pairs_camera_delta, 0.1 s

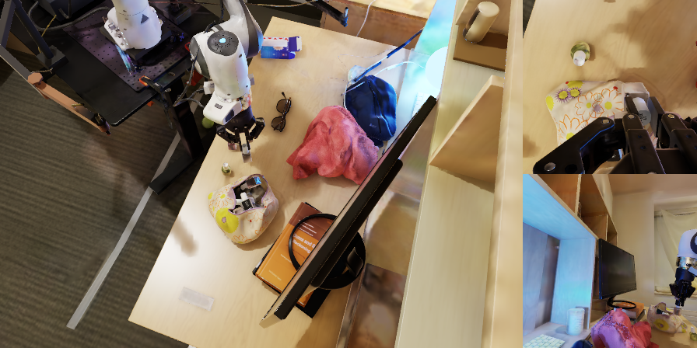R -48 -82 1137, 10 59 80, 98 -18 1, 17. Camera 1138, -1 -45 -89

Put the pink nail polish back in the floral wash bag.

position x=-5 y=+14 z=-15 rotation rx=-9.2 ry=-1.9 rz=-10.1 grip=-10
